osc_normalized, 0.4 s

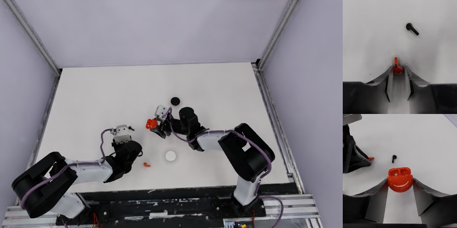R 342 27 103, 36 90 -24, 93 -34 13, 49. L 282 159 19, 83 14 -53, 17 -98 0, 23. Camera -83 -31 918, 50 -2 -86, -4 -100 0

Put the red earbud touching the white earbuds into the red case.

[0.000, 0.000, 0.000, 0.000, 0.000, 0.000, 0.83, -0.005, 0.004, 0.100, 0.013, 0.000, 0.001, 1.00]
